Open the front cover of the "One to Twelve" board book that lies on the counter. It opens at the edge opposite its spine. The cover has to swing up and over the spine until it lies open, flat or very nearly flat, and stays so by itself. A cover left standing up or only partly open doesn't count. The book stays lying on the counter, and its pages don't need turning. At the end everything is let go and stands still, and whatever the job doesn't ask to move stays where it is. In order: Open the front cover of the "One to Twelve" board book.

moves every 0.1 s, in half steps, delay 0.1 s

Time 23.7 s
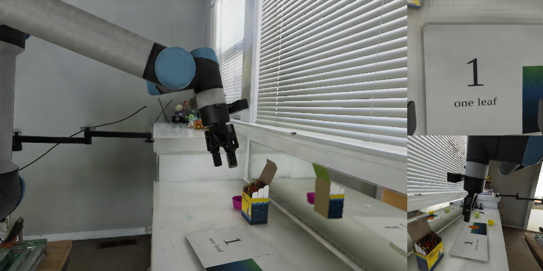C507 R513543403523596487533480408085

hold
hold
hold
hold
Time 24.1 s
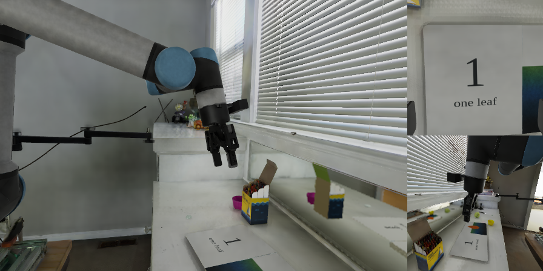C507 R514543403523596487533480408085

hold
hold
hold
hold
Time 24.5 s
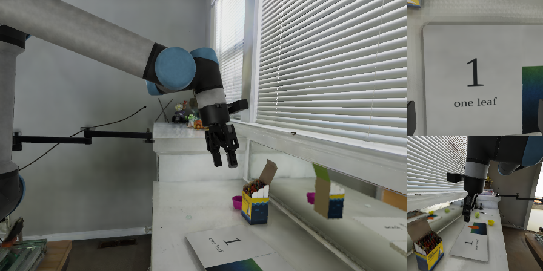C507 R514543403523596487533480408085

hold
